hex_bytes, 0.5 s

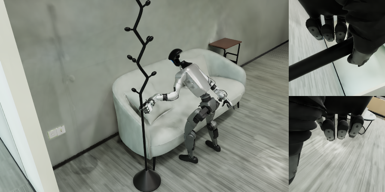R 784 1341 2081, -13 99 11, -86 -17 48, 91, tips -27 -51 133, -35 -166 122, -3 -86 83, 11 -90 81, 23 -97 75. L -68 1065 1673, -97 1 -23, 23 -2 -97, 9, tips 6 87 131, 7 110 132, 8 90 84, 21 93 81, 32 98 73. Camera 1915, -1 49 87, 100 3 0

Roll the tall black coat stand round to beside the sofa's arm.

8008008008008008000008008008008008008008008008008008008008008008007E470D6D27F07FD806FFF800800800800800800800800800800800800800800800
